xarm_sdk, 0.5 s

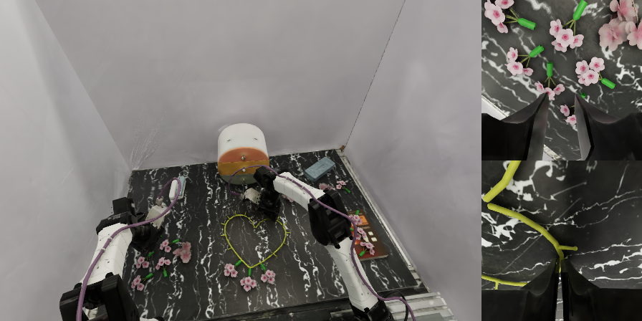R 402 -94 16, -5 16 -99, 93 -35 -10, 5. L 286 372 106, 35 -16 -92, -60 -79 -9, 29. Camera -93 58 892, 69 -4 -72, -8 -100 -3
right.set_servo_cartesian([402.1, -94.4, 15.9, -174.0, -7.3, 68.6])
right.set_gripper_position(44)
left.set_servo_cartesian([286.2, 371.8, 105.7, -174.3, -21.7, -39.2])
left.set_gripper_position(274)

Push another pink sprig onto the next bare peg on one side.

right.set_servo_cartesian([402.1, -94.5, 16.0, -174.1, -7.3, 68.5])
right.set_gripper_position(0)
left.set_servo_cartesian([294.5, 402.1, 49.6, -176.3, -22.5, -41.4])
left.set_gripper_position(276)
